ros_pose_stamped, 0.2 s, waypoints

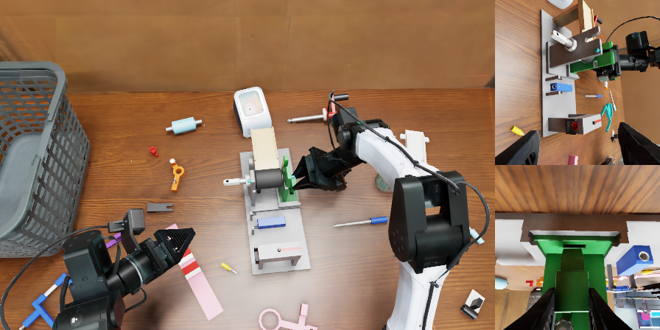R 400 -87 78, -6 67 -74, -100 -8 0, 25. L 219 169 203, 62 -64 -45, 4 -54 84, 60. Camera 20 36 866, 48 0 -88, -2 -100 -1
right_pose: {position: {x: 0.3999, y: -0.0869, z: 0.0782}, orientation: {x: -0.686, y: 0.633, z: 0.264, w: 0.243}}
right_gripper: {position: 0.0254}
left_pose: {position: {x: 0.2190, y: 0.1695, z: 0.2030}, orientation: {x: 0.832, y: 0.176, z: 0.280, w: 0.445}}
left_gripper: {position: 0.0596}

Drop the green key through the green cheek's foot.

right_pose: {position: {x: 0.4001, y: -0.0877, z: 0.0715}, orientation: {x: -0.688, y: 0.637, z: 0.260, w: 0.230}}
right_gripper: {position: 0.0149}
left_pose: {position: {x: 0.2189, y: 0.1693, z: 0.2031}, orientation: {x: 0.832, y: 0.176, z: 0.280, w: 0.446}}
left_gripper: {position: 0.0593}
